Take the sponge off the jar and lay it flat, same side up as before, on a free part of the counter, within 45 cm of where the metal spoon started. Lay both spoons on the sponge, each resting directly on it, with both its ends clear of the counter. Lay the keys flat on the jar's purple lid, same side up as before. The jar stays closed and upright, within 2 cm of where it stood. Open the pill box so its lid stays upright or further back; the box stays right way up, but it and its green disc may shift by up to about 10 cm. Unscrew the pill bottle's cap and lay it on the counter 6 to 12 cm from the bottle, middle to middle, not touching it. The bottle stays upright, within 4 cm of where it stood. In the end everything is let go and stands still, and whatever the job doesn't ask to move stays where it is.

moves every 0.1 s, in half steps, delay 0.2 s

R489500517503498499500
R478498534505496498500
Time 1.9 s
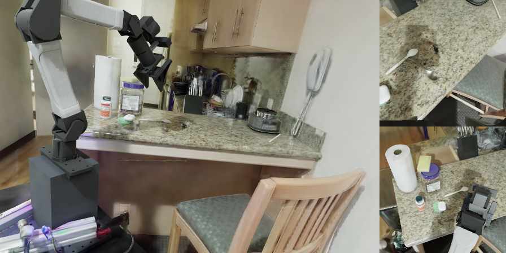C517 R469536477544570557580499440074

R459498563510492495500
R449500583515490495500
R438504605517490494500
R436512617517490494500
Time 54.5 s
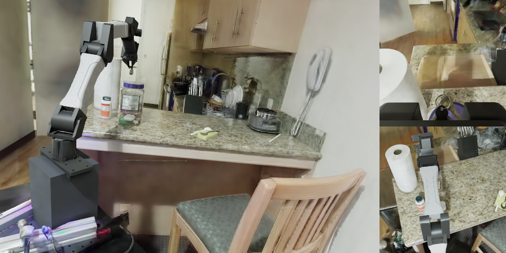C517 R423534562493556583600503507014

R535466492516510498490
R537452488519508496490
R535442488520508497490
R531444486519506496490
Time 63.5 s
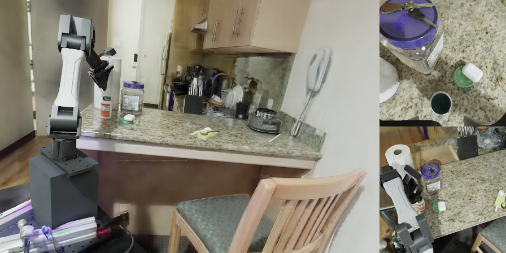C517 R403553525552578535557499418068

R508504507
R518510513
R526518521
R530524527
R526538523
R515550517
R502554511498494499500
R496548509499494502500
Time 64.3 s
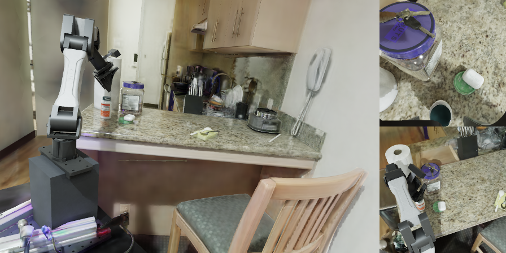C517 R408556528553577534555499417068

R494534510501494503500
R493520512504496501500
R493510512503496503500
R495506509
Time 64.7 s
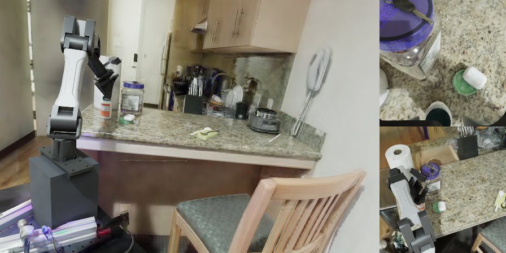C517 R408563528554577534556497417068

R496506505
R494506504
R495506502
R495506502
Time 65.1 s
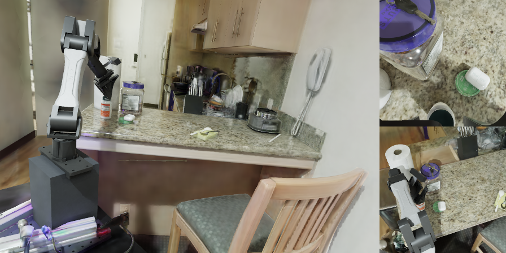C517 R408563529553577535556498417068

R495506502
R496506500
R496506499
R499506497
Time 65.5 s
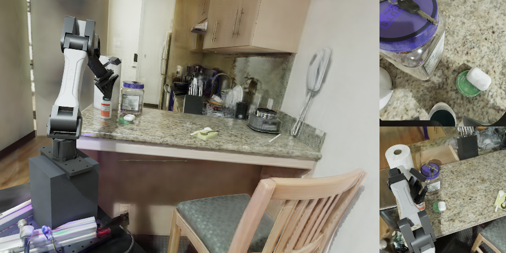C517 R408563529553577536557499418068

hold
hold
hold
hold
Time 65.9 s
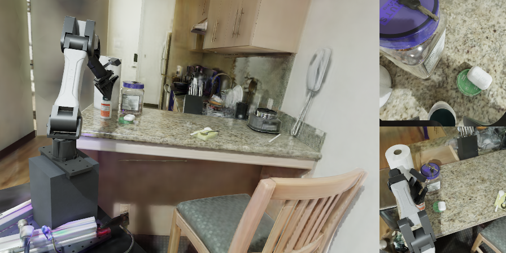C517 R407564529552578535558498418068

R502498501503500499460
R500498500503500499460
R500498500503500499460
R500494500503500499463
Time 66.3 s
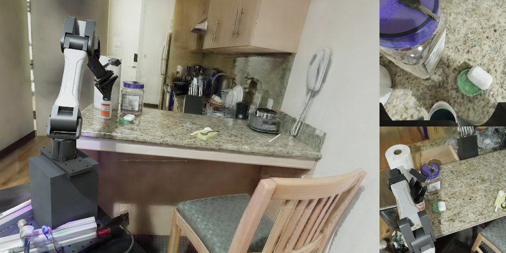C517 R407565529552578535558498418037

R503492499501500498464
R503494499501500498464
R503494499
R503494499
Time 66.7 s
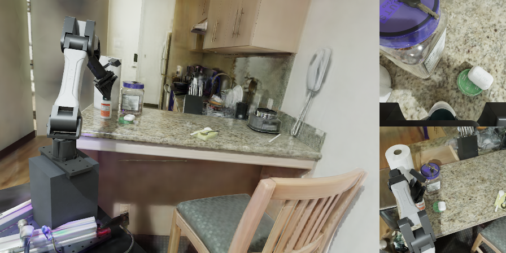C517 R407565529552578535558499418036

R503500499
R503504499
R503504499
R503504499
R502504501500492500490
R502504501500482500490
R499504502500468500490
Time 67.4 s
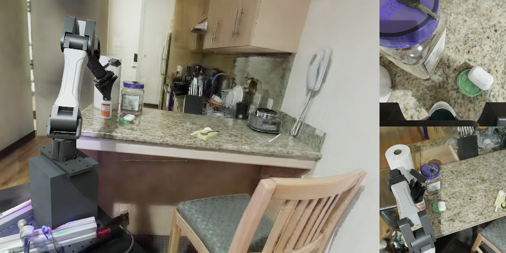C517 R407564529552577536558499419036

R497504503497456501490
R497506503497450501490
R496506505496446500490
R494506504496442500490
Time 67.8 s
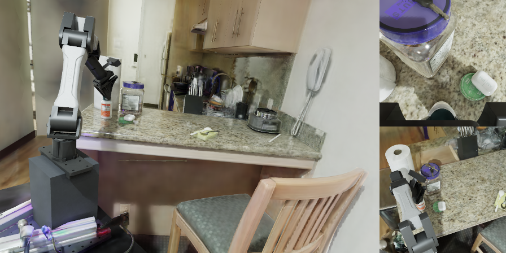C517 R407564529546576546571500429036

R493506506496440500490
R492506505495440502490
R492506505495440502490
R492506503496440500490
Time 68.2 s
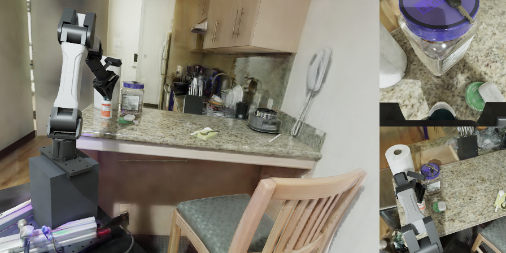C517 R407564529532577556587500450036

R491506501496440500490
R491506501497440501490
R489506500497440501490
R489506500497440501490
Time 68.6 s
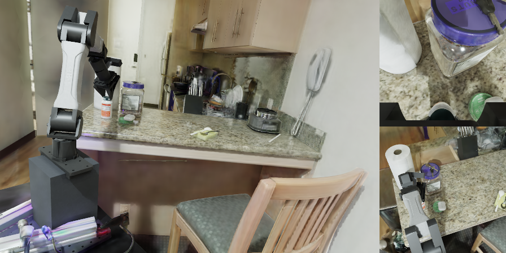C517 R407564529516577562597499476036

R489506500497438501490
R488506498497438501490
R489506496497440501490
R488506493496440500490
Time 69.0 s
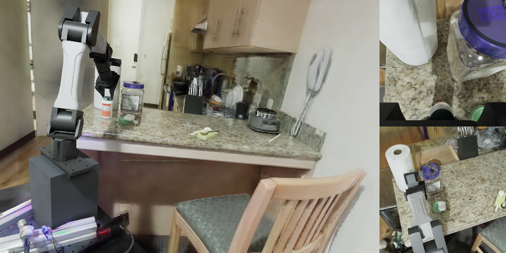C517 R407564529499577564600499503036

R488506491495440502490
R488506491495440502490
R488504493495440502490
R487504495495438502490
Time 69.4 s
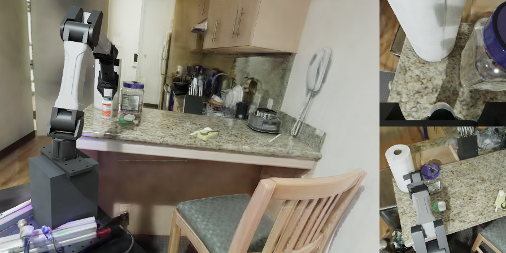C517 R407564529482577561596499529036

R486502497495438502490
R486504497495438502490
R486504492495440502490
R486502492495440502490
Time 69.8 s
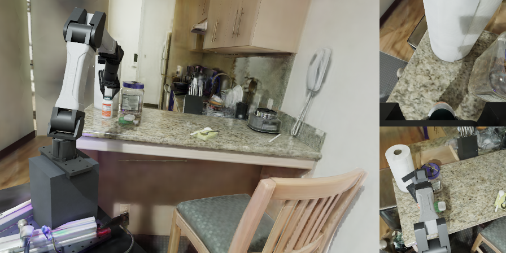C517 R407564529466578553584499554036

R486502491494440504490
R486502491494440504490
R487502489494440504490
R489504485494446504490
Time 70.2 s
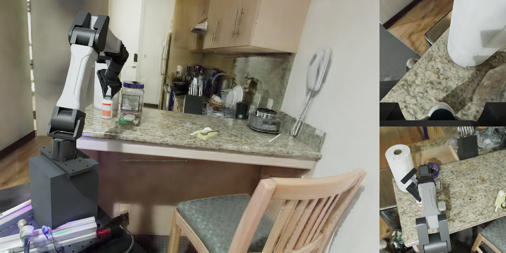C517 R406563529453578542566499575036

R489506483494452504490
R489502483493466506490
R491498486493478506490
R491492490493488506490
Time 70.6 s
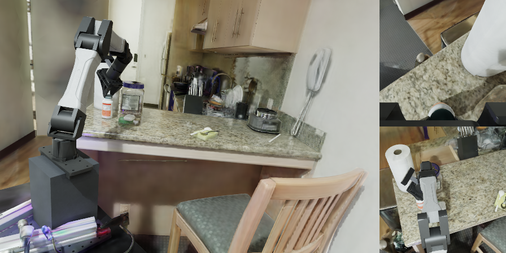C517 R406562528446578530547499588036

R492486493495494507490
R493480497495496507490
R494476498493498506490
R496468499496498505490
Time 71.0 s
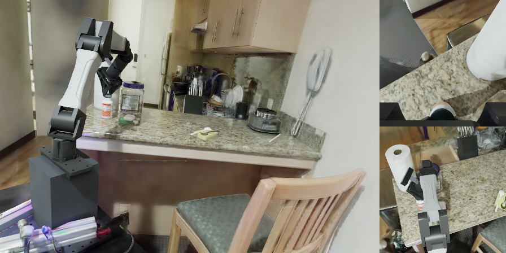C517 R406560527444578527543500590036

R496464499494498504490
R496474494493500506490
R496480494492500505490
R495496490490500505490
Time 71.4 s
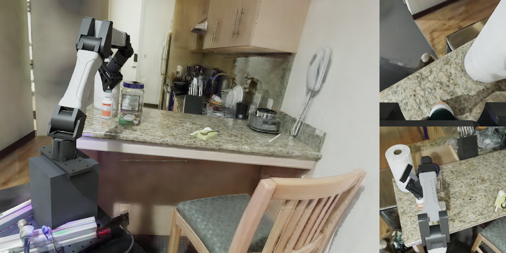C517 R406553528444578528542498591036

R497502492492500505490
R496508494492500505490
R497510497493500506490
R496508499494500504490
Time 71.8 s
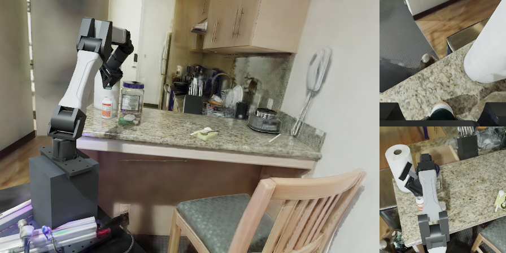C517 R406551527444578527542499591036

R496508499494500504490
R497506501496500505490
hold
hold
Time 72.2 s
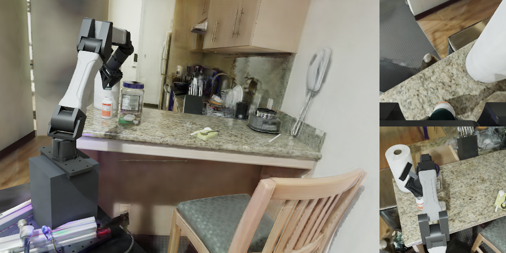C517 R405553527443578525542502591036

R499496502
R497496501
hold
hold
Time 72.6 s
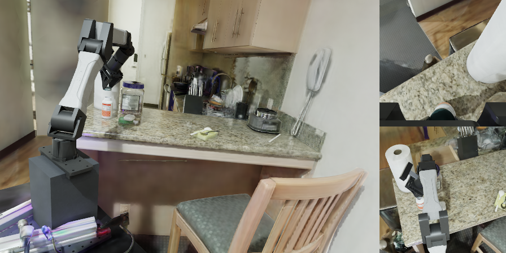C517 R405552527442577525542503591036

R504500491501504498490
R507500481501508498490
R511498470501512498490
R517484468505516498490
R522466472512518496490
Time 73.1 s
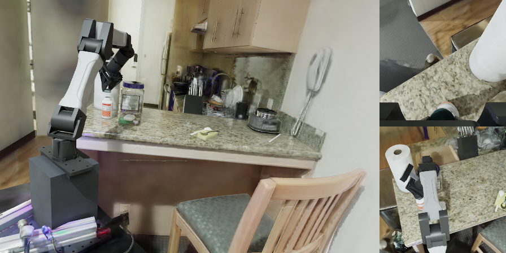C517 R405557524442578522544507590036

R525464475515520495490
R525470473513520494490
R526478471510522495490
R527484468508524495490
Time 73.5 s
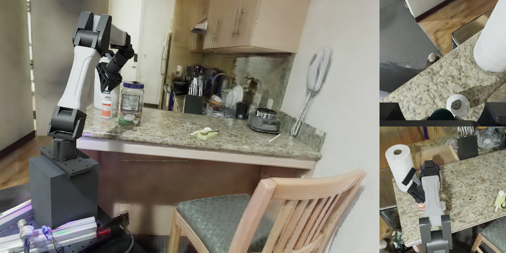C517 R407554518443577527550507586036

R528488466508524495490
R527492468509526493490
R527498470509526493490
R525520475509530493490
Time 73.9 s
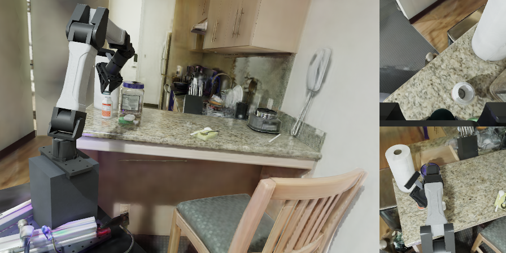C517 R410555511446578533559507581036

R524538481508532495490
R521576495508534495490
R518604509509538493490
R516600519512534492490
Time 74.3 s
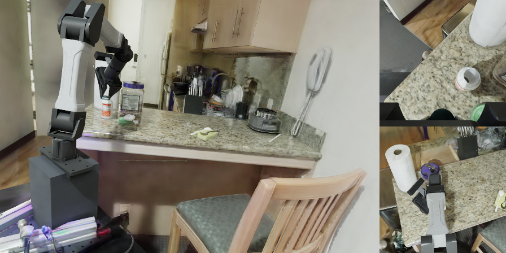C517 R411563504451579538569508572036

R515580527516530493490
R513550539520522493490
R509542538517514494490
R505536526511508494490
